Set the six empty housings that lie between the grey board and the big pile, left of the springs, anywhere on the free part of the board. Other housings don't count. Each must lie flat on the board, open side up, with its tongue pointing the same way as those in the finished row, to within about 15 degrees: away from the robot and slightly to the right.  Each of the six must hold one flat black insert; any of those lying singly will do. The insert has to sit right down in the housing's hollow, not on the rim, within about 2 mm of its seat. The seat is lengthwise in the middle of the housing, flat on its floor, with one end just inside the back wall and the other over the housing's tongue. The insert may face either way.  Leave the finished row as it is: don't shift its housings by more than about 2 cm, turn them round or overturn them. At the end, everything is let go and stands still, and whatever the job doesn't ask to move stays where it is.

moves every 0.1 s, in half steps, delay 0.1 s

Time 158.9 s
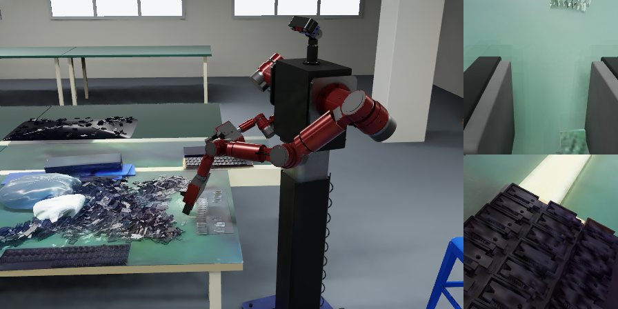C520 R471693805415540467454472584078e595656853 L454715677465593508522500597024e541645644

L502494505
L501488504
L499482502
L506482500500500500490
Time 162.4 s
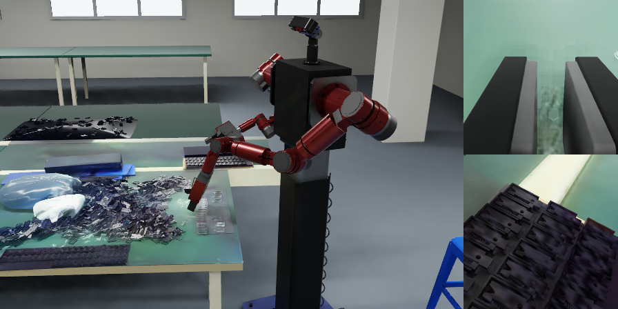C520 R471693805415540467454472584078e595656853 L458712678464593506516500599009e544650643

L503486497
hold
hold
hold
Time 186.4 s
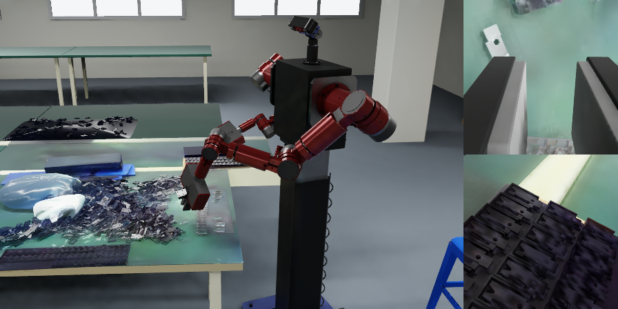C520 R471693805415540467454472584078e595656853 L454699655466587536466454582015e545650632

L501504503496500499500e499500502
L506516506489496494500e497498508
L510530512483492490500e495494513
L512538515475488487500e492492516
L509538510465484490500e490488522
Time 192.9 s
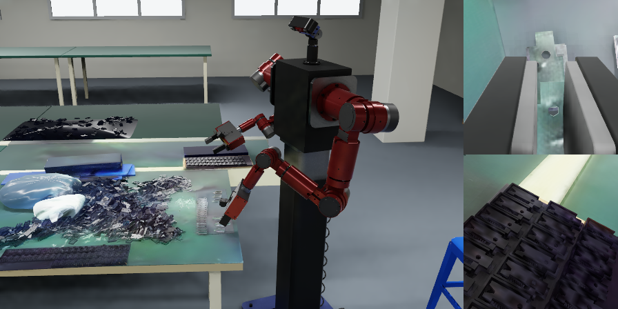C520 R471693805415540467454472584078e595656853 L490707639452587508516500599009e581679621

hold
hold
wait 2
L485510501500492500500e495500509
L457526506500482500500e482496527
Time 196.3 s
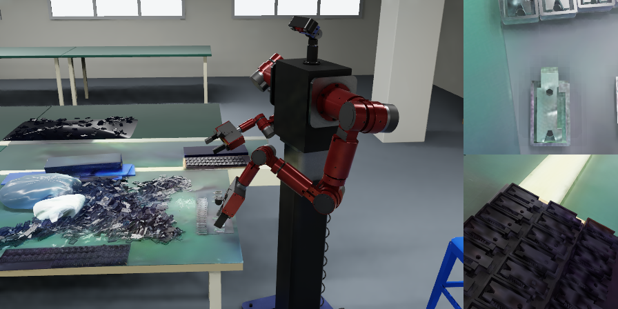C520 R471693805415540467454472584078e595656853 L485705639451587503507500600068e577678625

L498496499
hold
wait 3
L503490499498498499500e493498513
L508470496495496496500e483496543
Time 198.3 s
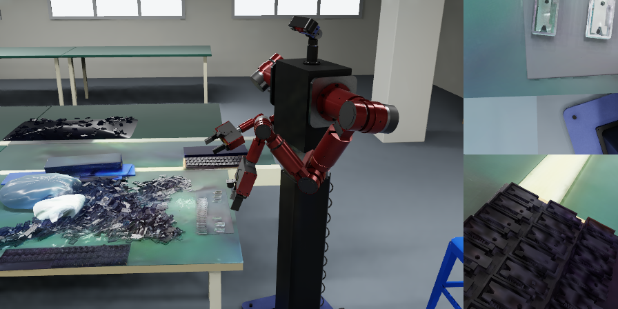C520 R470693805415540467455472585078e594657852 L499689640467594499497500600070e567671651

R463502491487510495500e466538488
R453500483485510495500e455548484
R445502476484510492500e442554479
R439500463480508491500e428560474
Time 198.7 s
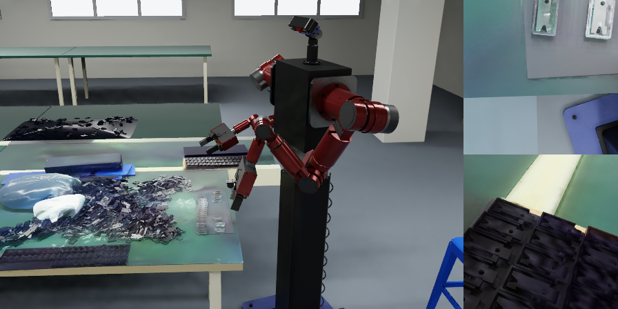C520 R462694803414542470461484590078e586665849 L499689640467594499497500600070e567671651

R438496448479506488500e418560468
R439492434478502484500e405558464
R442484418478496484500e395552460
R448474403481490483500e386544457
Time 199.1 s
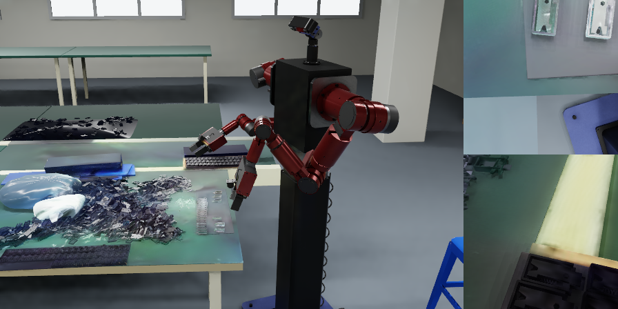C520 R450695792419548466463504593078e568677843 L499689640467594499497500600070e567671651

R456466391483482481500e376534454
R467454384487476483500e372522454
R482444383491472484500e370508454
R494436387497466486500e369496451
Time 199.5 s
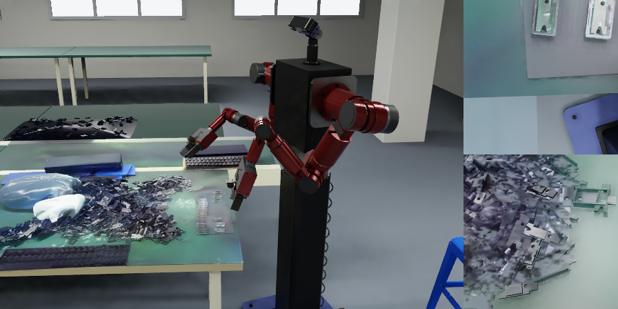C520 R444690768434556450453521586078e542683833 L499689640467594499497500600070e567671651

R507430396503462491500e371482452
R518424409508462494500e374470453
R526426427514460497500e380458455
R530430445520460499500e390450458
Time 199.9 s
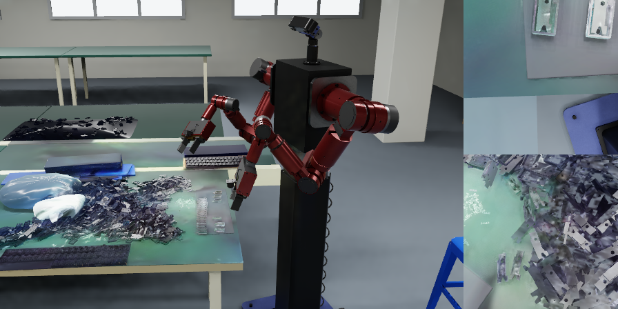C520 R448677748456564437433523570078e516679823 L499689640467594499497500600070e567671651

R531434462520464503500e401444462
R531438479521466506500e413442469
R528446493525470507500e423440471
R519450500522474510500e437442475
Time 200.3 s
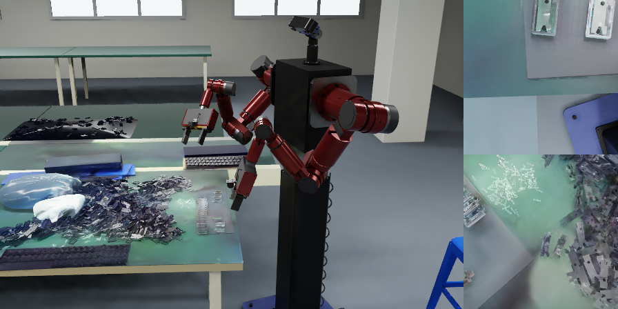C520 R456665741473575439416513553078e496667816 L499689640467594499497500600070e567671651

R517458506520478509500e449448482
R512468508518484509500e460456486
R506476506513488507500e474468489
R504486506508494503500e485482495
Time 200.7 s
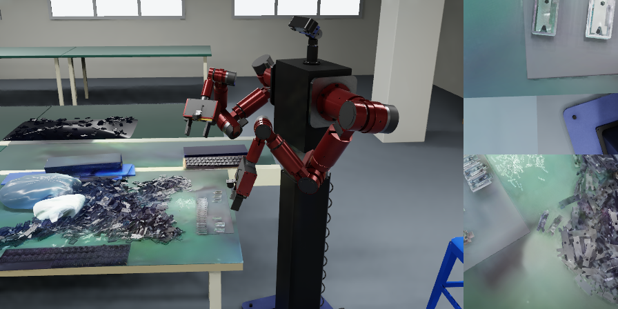C520 R459658743477582447409501541078e486658812 L499689640467594499497500600070e567671651

R501494503e494494498
hold
hold
hold
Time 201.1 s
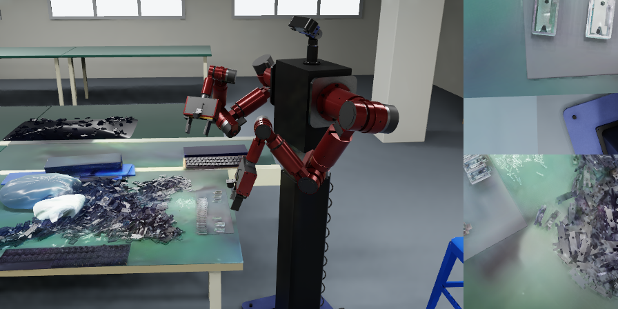C520 R460656743478583449408500539078e485656812 L499689640467594499497500600070e567671651

hold
R500500500500500500460
R500500500500500500460
R500500500500500500460
R500500500500500500471
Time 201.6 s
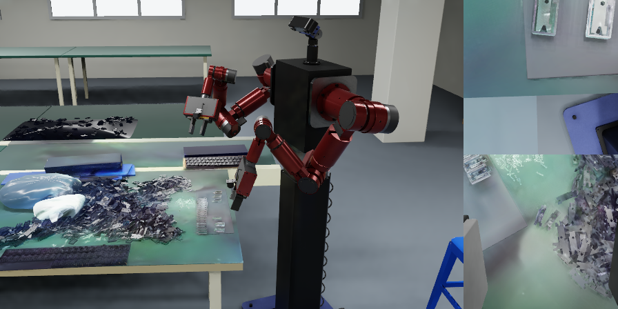C520 R460656743478583449408500539036e485656812 L499689640467594499497500600070e567671651

R500500500500500500484
R500500500500500500495
hold
hold
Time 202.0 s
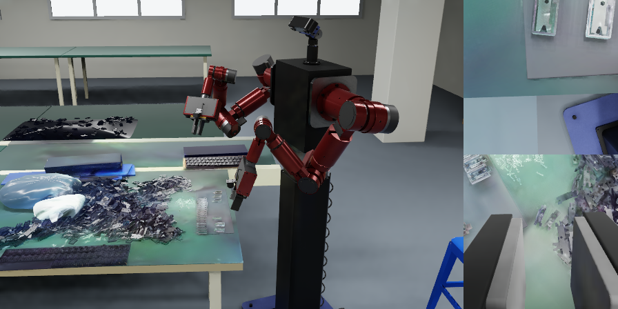C520 R460656743478583449408500539016e485656812 L499689640467594499497500600070e567671651

hold
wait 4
R500500500500500500511
R500500500500500500511
hold
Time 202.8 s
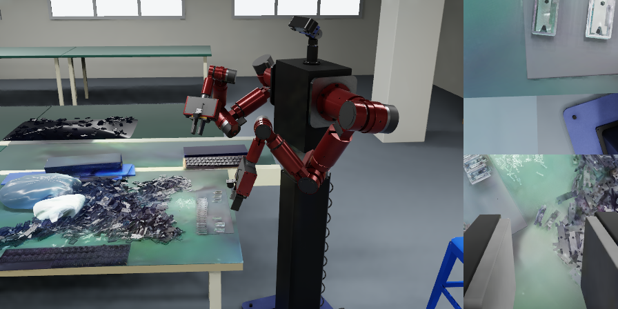C520 R460656743478583449408500539025e485656812 L499689640467594499497500600070e567671651

hold
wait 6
R496510494499506497500e504504499
R484538479501522492500e513512498
R472578465502538488500e525524496
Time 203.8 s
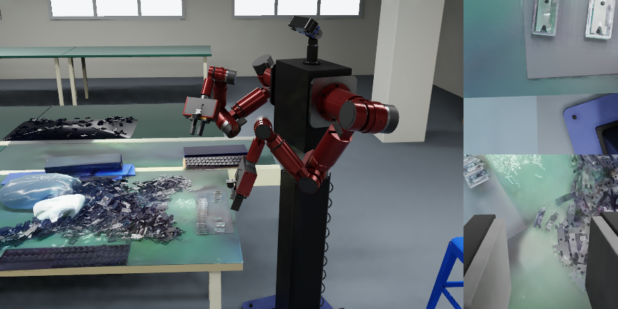C520 R458658742476583449410501544026e486657811 L499689640467594499497500600070e567671651

R467612456504550489500e536534496
R466638458505554493500e544538495
R473646463504550501500e548540496
R489640471504542506500e548536496
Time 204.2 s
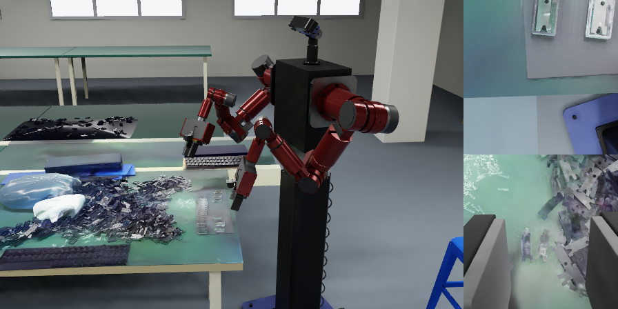C520 R450682733463585461433505574026e493663810 L499689640467594499497500600070e567671651

R501624475505530510500e545532493
R509592482503518510500e537524496
R510556489500508506500e523514500
R508522496e510506501
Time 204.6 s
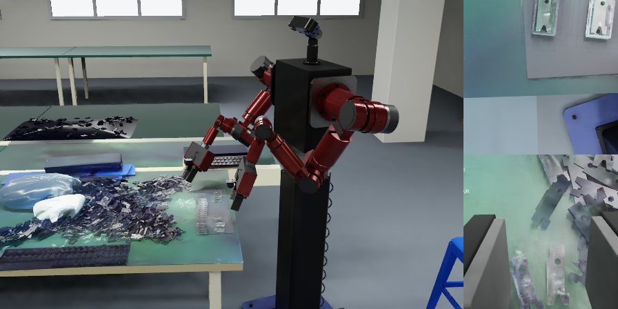C520 R449704727450582471450500586026e501669809 L499689640467594499497500600070e567671651

R501506503
hold
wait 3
R496506494
R490512488
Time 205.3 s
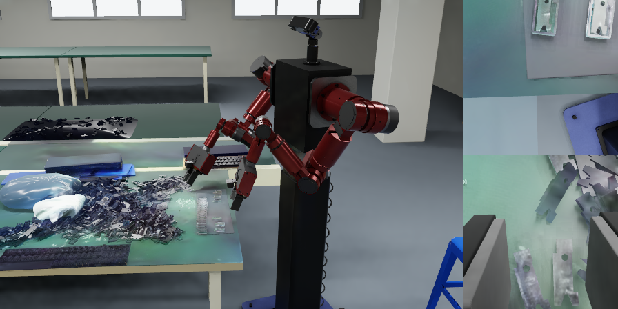C520 R449706727450581471450500587026e502669810 L499689640467594499497500600070e567671651

R486512485
R486514485
R488516485
R490516488
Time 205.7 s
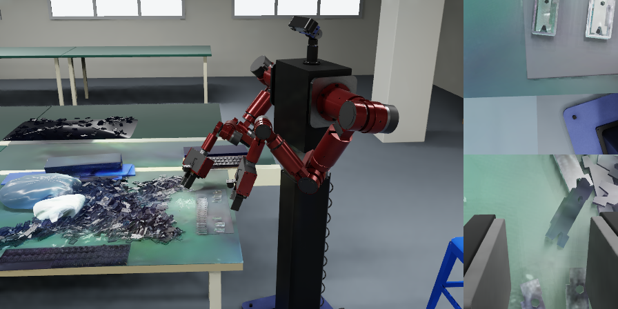C520 R447709724450581471450500587026e501668808 L499689640467594499497500600070e567671651

R492516493
R493518495
R495514496
R498506499
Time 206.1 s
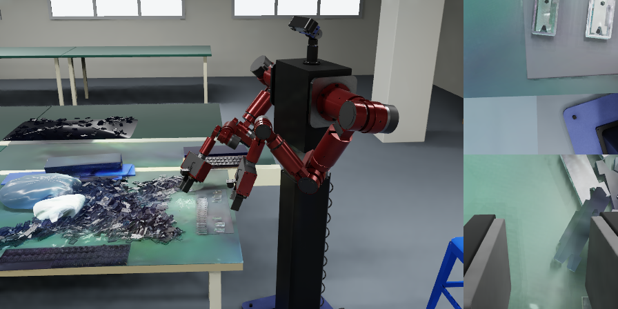C520 R445713723450581471450500587026e501668806 L499689640467594499497500600070e567671651

R504502501
R508502503
R511502504
R513500505500498500500
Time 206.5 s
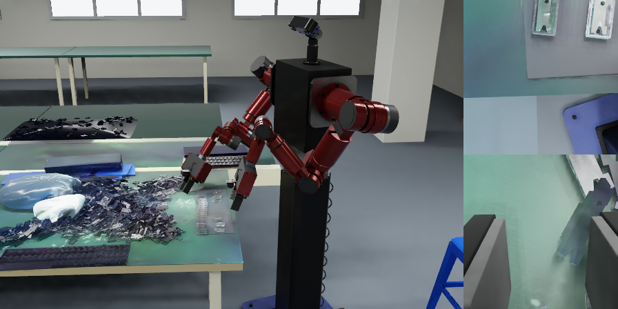C520 R446713723450581471450500587026e502669807 L499689640467594499497500600070e567671651

R513500505500496500500
R513500507500494500500
R513500507502494501500
R511502506502494501500
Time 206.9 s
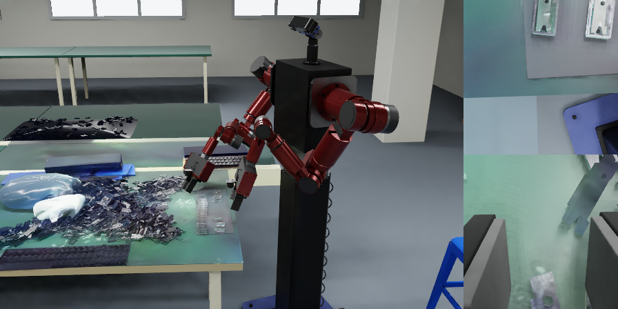C520 R448713724451581470448500585026e503670809 L499689640467594499497500600070e567671651

R511502504
R511502506
R507500505
R505500504
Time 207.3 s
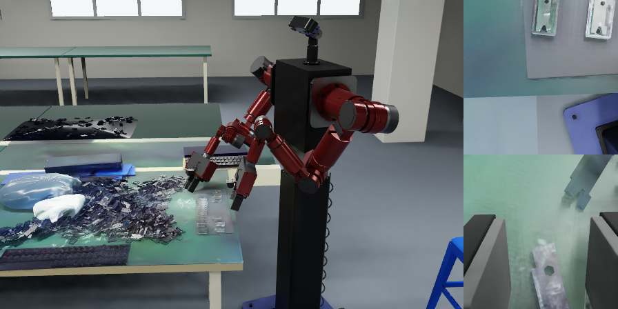C520 R450713725451581469446500584026e503670811 L499689640467594499497500600070e567671651

R500490500
R496480499
R501478498506490494487
R504484501511480487487
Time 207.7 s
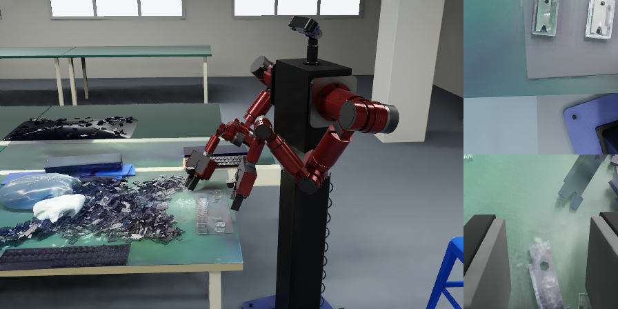C520 R451711726453583469445500584022e502670810 L499689640467594499497500600070e567671651

R502484501512478485495
R499484502511480487500
R500482500511480487500
R502484501514478486500
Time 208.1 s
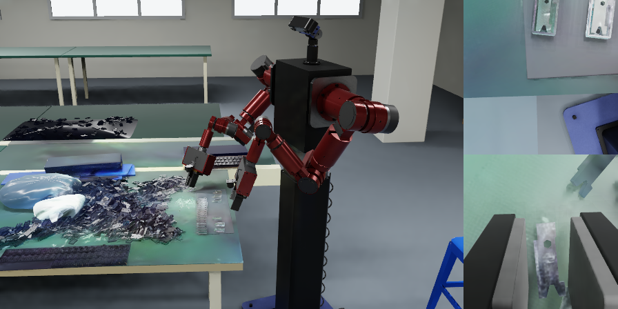C520 R452709726468590471433500574014e496665808 L499689640467594499497500600070e567671651

R498488499506486494500
R496492499
hold
hold
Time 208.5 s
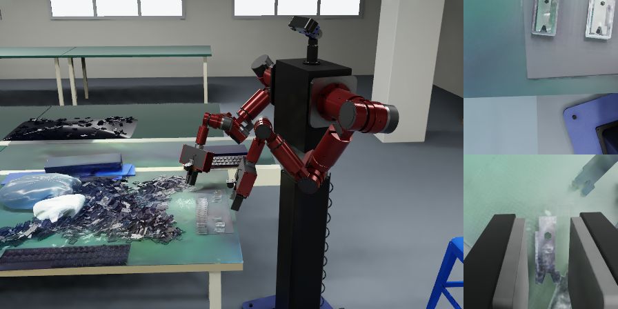C520 R452707726474593473428500569014e493662806 L499689640467594499497500600070e567671651

hold
R497508497500500500500
R496518494
R498522495500502500500
R497522497502504501500
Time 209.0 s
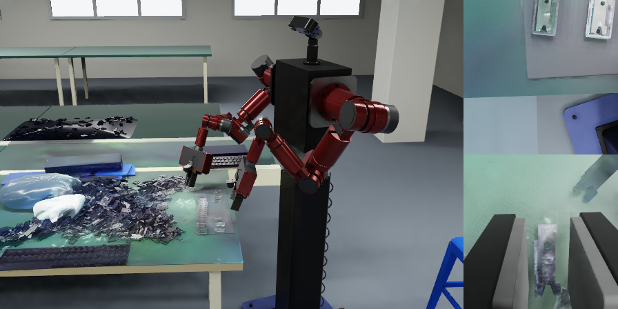C520 R452709726474593473428500569014e493662806 L499689640467594499497500600070e567671651

R497522497
R498520495
R499512497
R501506498
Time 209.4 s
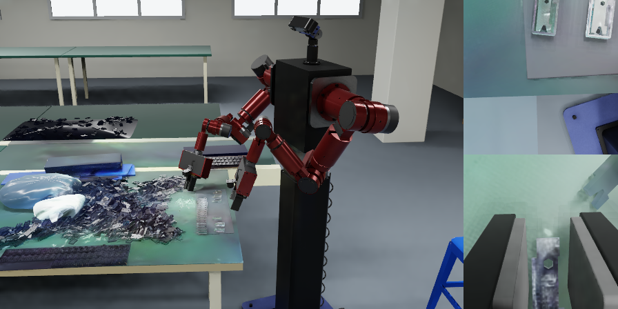C520 R451713725473593474429500570014e494662805 L499689640467594499497500600070e567671651

R501506498
R500504500500500500495
R500502500500500500495
R500500500500500500495
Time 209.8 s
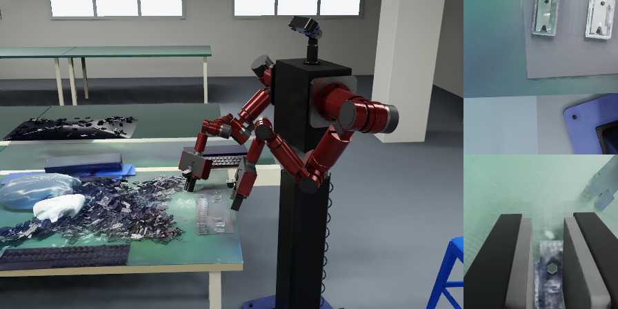C520 R451714725473593474429500571009e495662805 L499689640467594499497500600070e567671651

R500500500500500500495
R500500500500500500495
R500500500500500500495
R500500500500500500495
R500490500500500500508
R500478500
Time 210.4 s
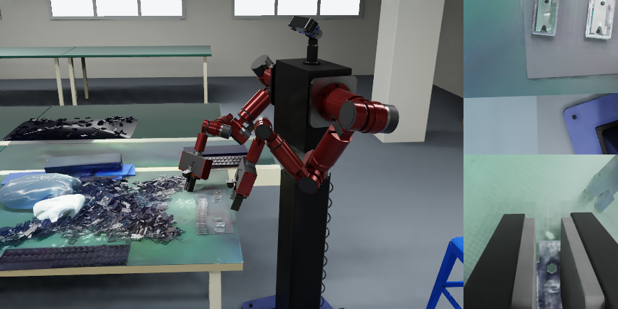C520 R451714725473593474429500571008e494662805 L499689640467594499497500600070e567671651

R503472497
R506472494
R508474494e489490500
R508472494e489490500
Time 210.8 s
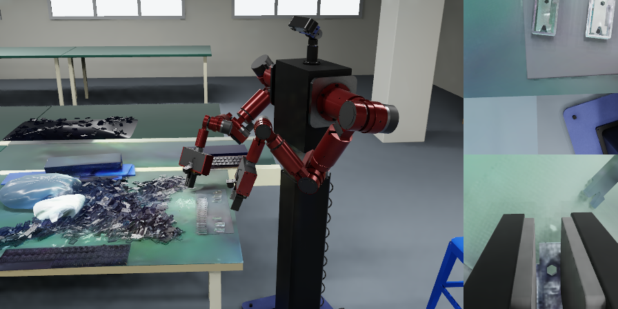C520 R452709724473593474429499570008e493661804 L499689640467594499497500600070e567671651

R501484498
R501494498
R501498498
hold
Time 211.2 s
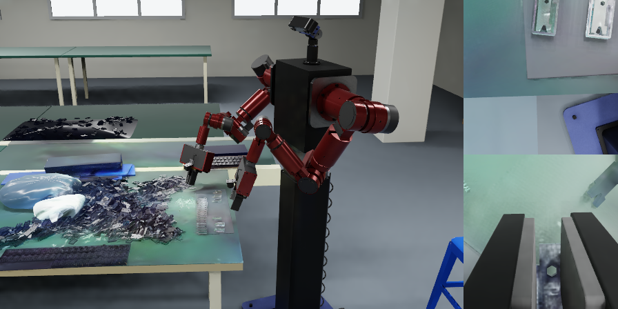C520 R453706724473593474429499570008e492660804 L499689640467594499497500600070e567671651

hold
R503502499e501500498
R513504494501508498500e505500491
R526510486502516494500e509498480
R538512477503520492500e513498469
R547512474503524492500e518496462
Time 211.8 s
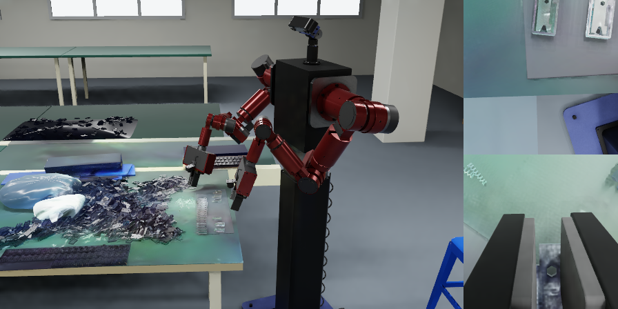C520 R456708722474594477435501576008e494660801 L499689640467594499497500600070e567671651

R552510472504528495500e519494458
R557510471505532498500e524492451
R559504470503534499500e528492451
R559500472502536501500e530490451
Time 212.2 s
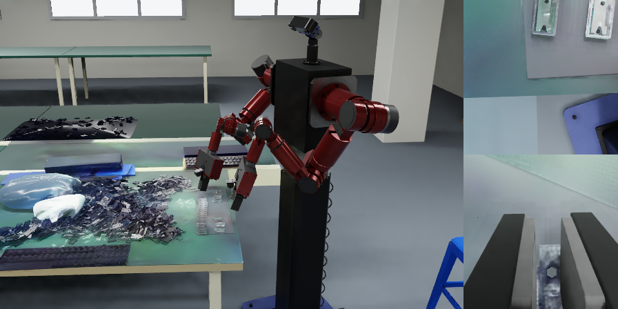C520 R467710717472595486455500590008e498658791 L499689640467594499497500600070e567671651

R556498473501536503500e532488452
R554492475501534504500e531488454
R549490477500530506500e530488458
R542488479497526508500e527488465
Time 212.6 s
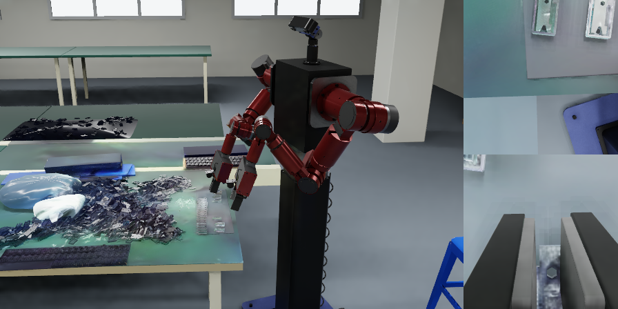C520 R478709713468594495482499598008e504656782 L499689640467594499497500600070e567671651

R533488484497522508500e523490472
R523490489498516506500e518492479
R513494492499510504500e511496487
R508498496e504498495
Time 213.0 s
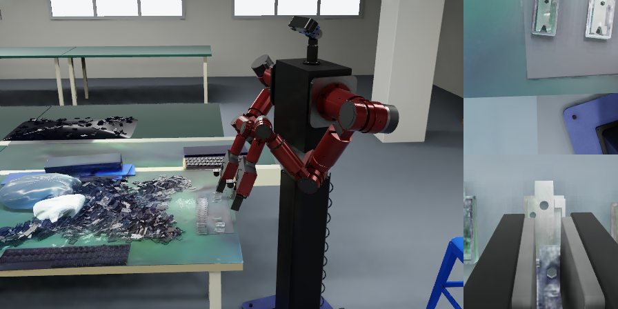C520 R484707710463593499497500600008e509654777 L499689640467594499497500600070e567671651

hold
hold
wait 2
R485510499e497498501
R458528498500506500500e494496500
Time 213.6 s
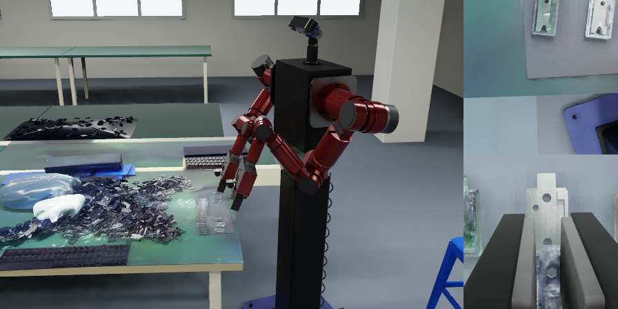C520 R485707709462593499498500600008e509654776 L499689640467594499497500600070e567671651

R453530502e494494500
R476514502e496498501
R495504502
hold
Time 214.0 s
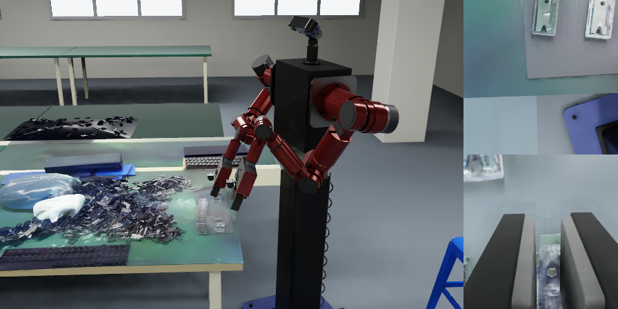C520 R478712709462593500501500600008e508653776 L499689640467594499497500600070e567671651

hold
hold
R500500500500500500514
R500500500500500500506
hold
